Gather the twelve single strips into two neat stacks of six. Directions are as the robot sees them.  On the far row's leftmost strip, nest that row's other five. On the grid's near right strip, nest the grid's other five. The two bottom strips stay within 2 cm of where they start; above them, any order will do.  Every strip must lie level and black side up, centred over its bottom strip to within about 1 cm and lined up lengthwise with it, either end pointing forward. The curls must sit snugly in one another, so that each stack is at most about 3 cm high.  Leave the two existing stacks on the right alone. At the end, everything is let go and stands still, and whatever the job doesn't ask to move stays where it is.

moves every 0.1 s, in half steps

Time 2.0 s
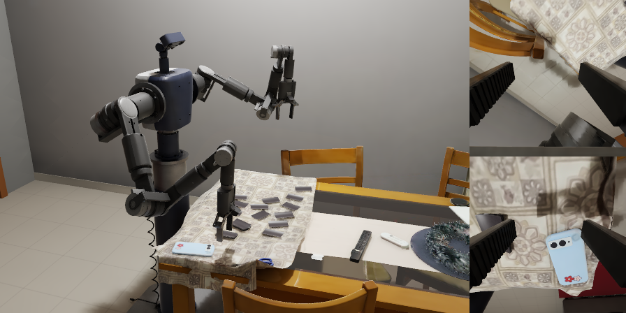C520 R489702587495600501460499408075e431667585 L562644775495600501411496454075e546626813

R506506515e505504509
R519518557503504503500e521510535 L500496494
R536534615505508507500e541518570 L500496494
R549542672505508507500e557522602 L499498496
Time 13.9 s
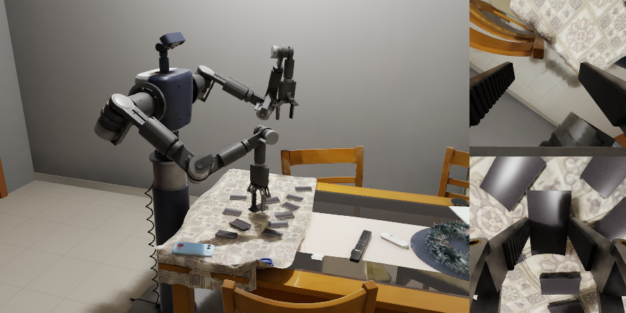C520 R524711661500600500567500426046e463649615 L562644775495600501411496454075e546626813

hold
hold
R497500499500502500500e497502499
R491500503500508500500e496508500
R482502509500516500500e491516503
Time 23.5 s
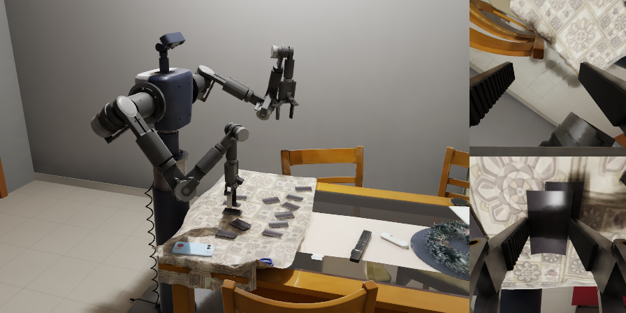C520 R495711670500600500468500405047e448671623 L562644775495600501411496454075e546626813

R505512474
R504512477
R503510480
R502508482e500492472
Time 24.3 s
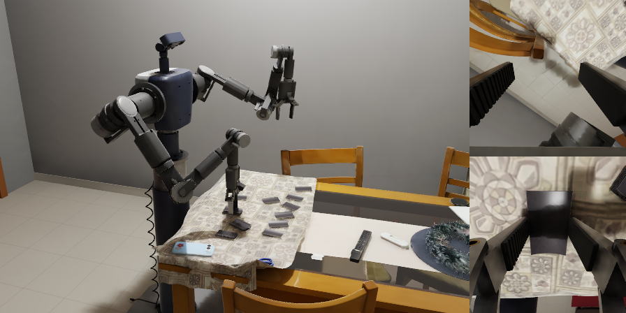C520 R496715665500600500467500406049e446670617 L562644775495600501411496454075e546626813

R499498498500500500518
R500492500500500500515e510488488
R502472499500500500511e520478490
R503454497
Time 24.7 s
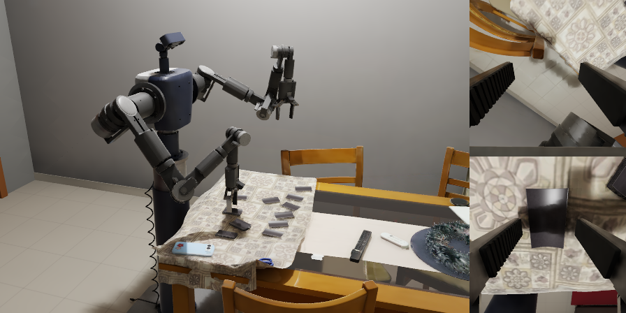C520 R496712665500600500467500406064e447669616 L562644775495600501411496454075e546626813

R504468500
R504488500
hold
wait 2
R507504525501496502500e509498518
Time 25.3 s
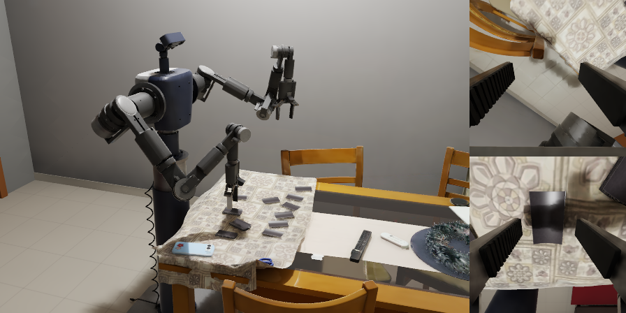C520 R496709666500600500467500406064e450667618 L562644775495600501411496454075e546626813

R521510584503488501500e525490561
R530512649503478501500e542478606
R527508682501472502500e545466633
R519502670499472498500e536460625
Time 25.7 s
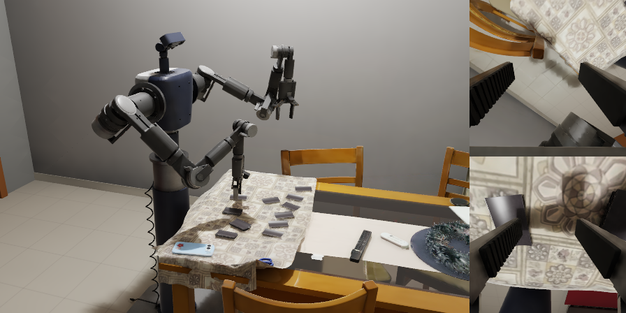C520 R502712694499600501481501402064e456663636 L562644775495600501411496454075e546626813

R507498617499480496500e521470586
R499496549499492498500e508486538
R498498511
hold
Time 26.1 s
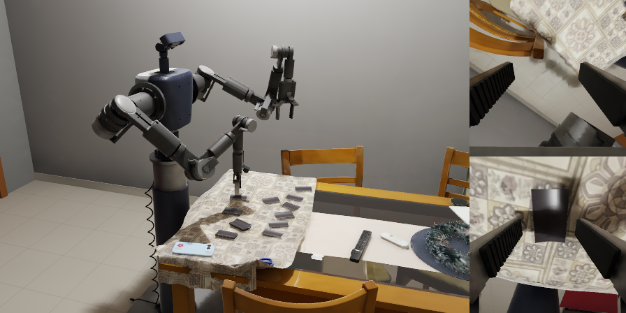C520 R502712705500600501487501401064e458660645 L562644775495600501411496454075e546626813

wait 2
R502512499
R502524499
R501528497
R499520498e504496488
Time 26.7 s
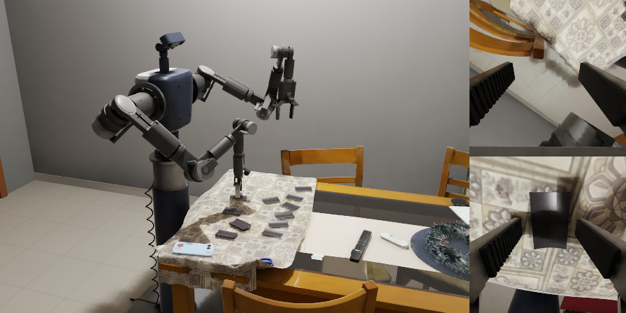C520 R503716705500600501488501401064e458661644 L562644775495600501411496454075e546626813

R497520499e507494485
R502522495
R500516496
R499508498499498503492
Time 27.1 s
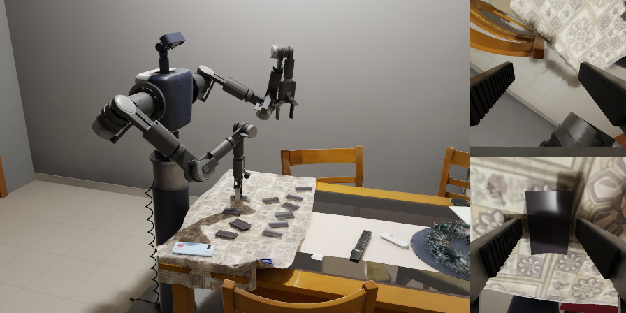C520 R503719704501600501488501401064e458660642 L562644775495600501411496454075e546626813

R498504501498498501492
R500500500500500500487
R500494500500500500493e510488488
R500494500500500500490e511486485
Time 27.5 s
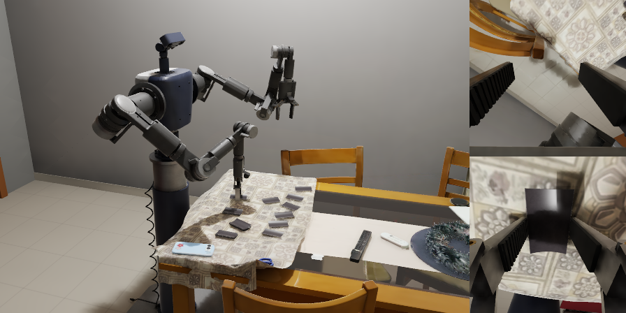C520 R503719705500600501487501401050e459659642 L562644775495600501411496454075e546626813

R503498497499500498494
R501488497500500500495
R501476497
R500460489
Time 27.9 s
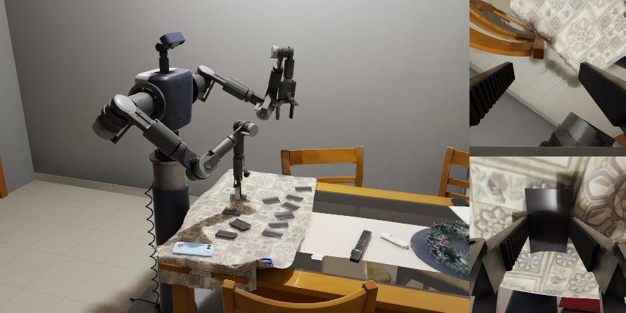C520 R502715703499600500488500401048e461657640 L562644775495600501411496454075e546626813

R498450477499500498506
R501468485e515482477
R502492495e510486486
R503500497
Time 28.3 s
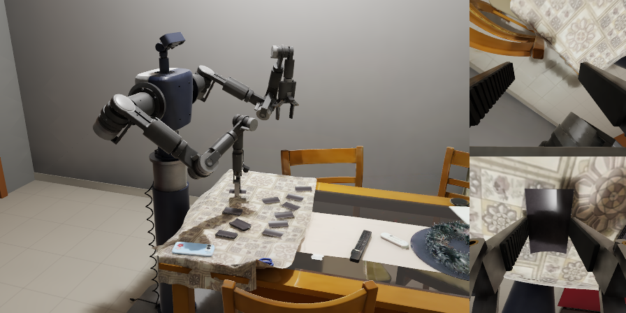C520 R502710701500600500488500401048e462655637 L562644775495600501411496454075e546626813

hold
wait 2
R496500484501504502500e495508487
R487498443503512501500e480528458
R476500396503522501500e460548427
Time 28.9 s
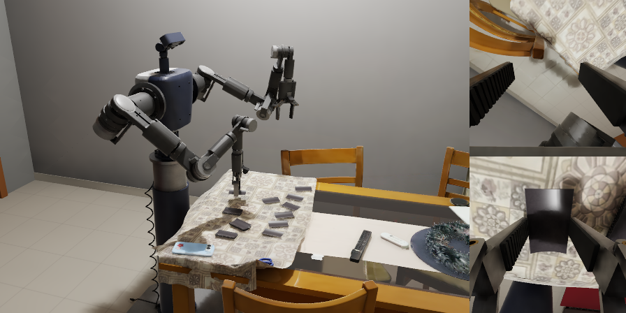C520 R500709693500600501483501402048e460658632 L562644775495600501411496454075e546626813

R466504368500528500500e446556411
R462506369499526498500e443550417
R470506409499518498500e457532441
R487506458498508501500e482512475
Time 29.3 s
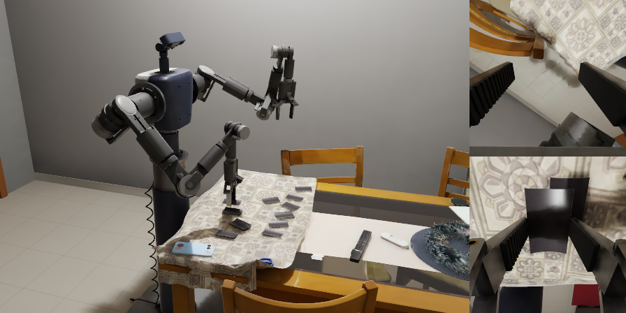C520 R494710672501600500468501405048e451666618 L562644775495600501411496454075e546626813

R497502491
hold
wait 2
R503506490
R506510481
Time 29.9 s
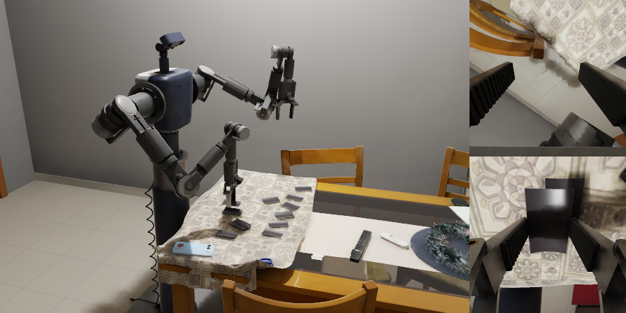C520 R494710671500600500468500405048e451666618 L562644775495600501411496454075e546626813

R505510474
R504510477
R503510480
R504508482e498492471
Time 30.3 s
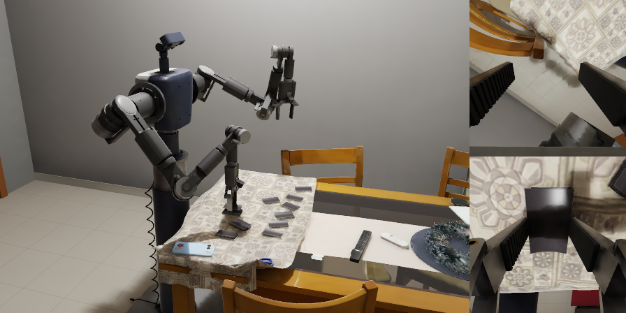C520 R495713666500600500467500405048e449666614 L562644775495600501411496454075e546626813

R503510490e499492475
R502514493
R499510498500502500514
R497504499500502500505
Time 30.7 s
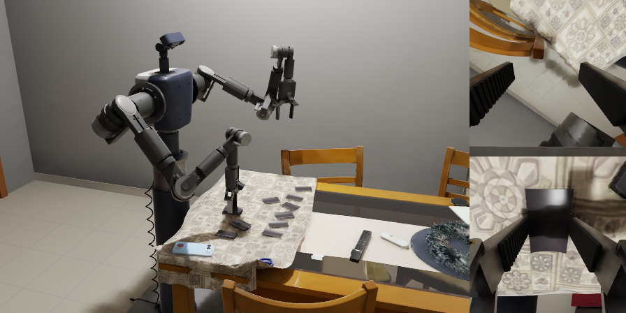C520 R496714665500600500467500406053e449666611 L562644775495600501411496454075e546626813

R500498500500500500515
R500492500500500500510
R500472500500500500509e517480489
R500454500e526470488
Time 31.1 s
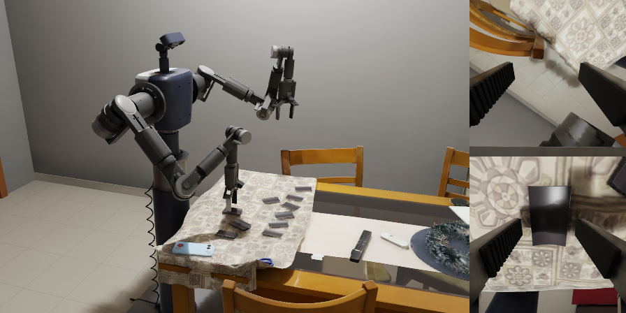C520 R495711666500600501467500406064e450664610 L562644775495600501411496454075e546626813

R506468498
R504490500
hold
hold
R508500505502498499500e503498503
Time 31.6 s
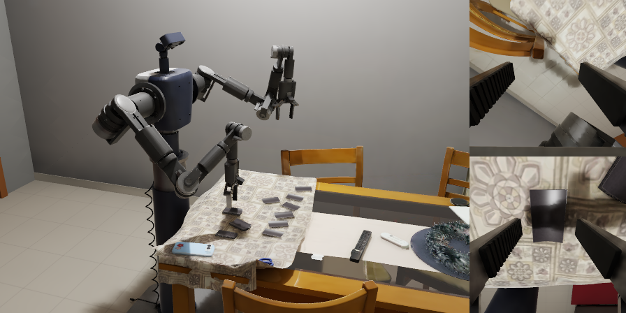C520 R495708665500600500467500406064e452662610 L562644775495600501411496454075e546626813

R534502522503492497500e513494517
R565502542504482494500e525486533
R589500561505474492500e536476551
R603500570505470490500e542470561
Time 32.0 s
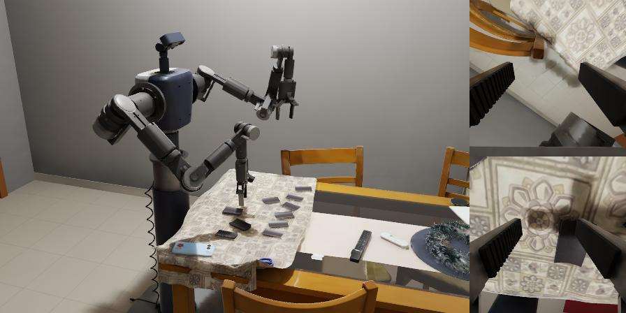C520 R511709675505600504482505402064e457658617 L562644775495600501411496454075e546626813

R610500577502466489500e544464571
R608502577500462487500e543460576
R600502574498462488500e538458573
R585502567496464489500e532458569
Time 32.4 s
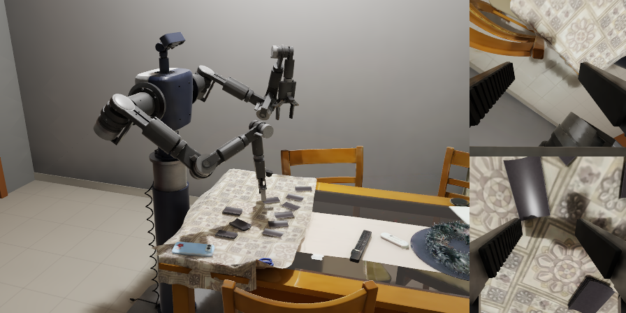C520 R533711689513599506511504401064e465651631 L562644775495600501411496454075e546626813

R568500556495468491500e525464561
R550500541495476493500e516470549
R528498528496486495500e509482529
R509500512e504492511
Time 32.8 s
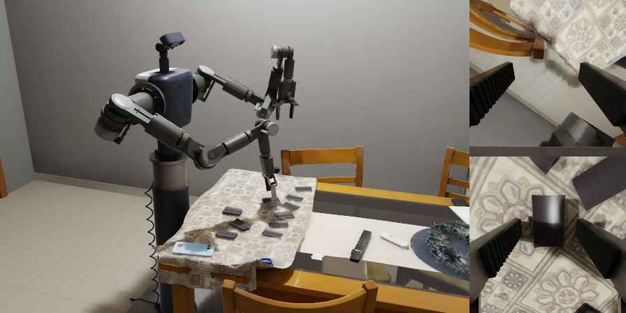C520 R541711696516599505525501403064e468646640 L562644775495600501411496454075e546626813

R501498504
hold
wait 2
R500512500
R500524500502502499500
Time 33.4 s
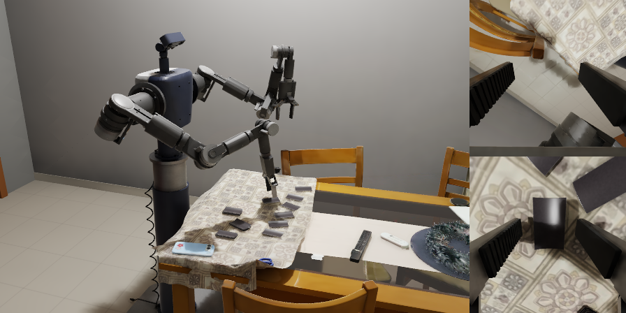C520 R542712697517598505526500403064e468646640 L562644775495600501411496454075e546626813

R500530500
R497528499
R497524499e501498491
R497524499e503496490
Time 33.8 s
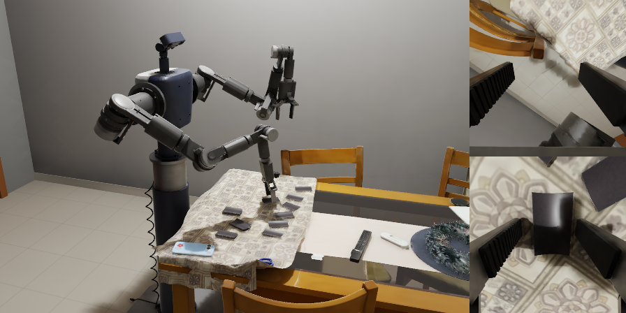C520 R542717697517598506526501403064e467648639 L562644775495600501411496454075e546626813

R500516496
R499508498501500502492
R499504498501500502492
R501500497500500500487
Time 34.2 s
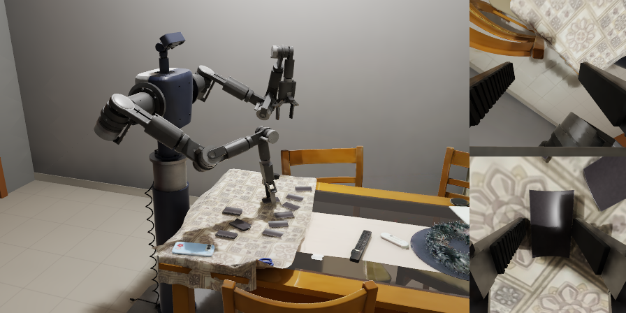C520 R541719697516598506526501403056e468647639 L562644775495600501411496454075e546626813

R500496500500500500493
R500496500500500500490
R501500497500500500493
R502488499e509484490
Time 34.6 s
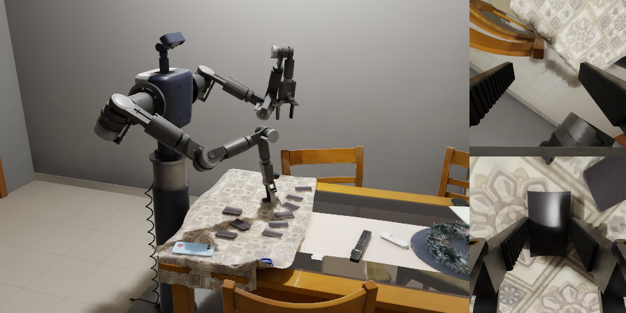C520 R542719697517598506526502403048e468647639 L562644775495600501411496454075e546626813

R500476500e513478489
R493458488
R483448483497500499506
R491468488
